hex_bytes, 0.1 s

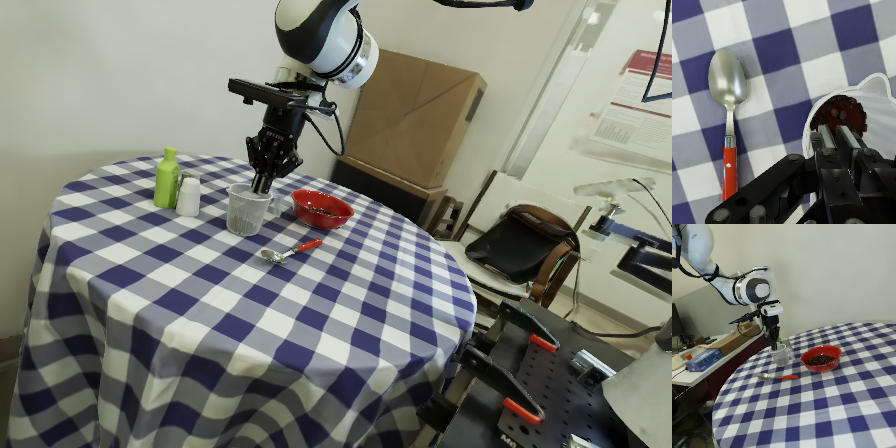R -86 212 616, -9 98 -20, -87 3 50, 6. Camera 314, 11 36 93, 95 -30 0

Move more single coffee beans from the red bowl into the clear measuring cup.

7FA7FD83A800800800FFA
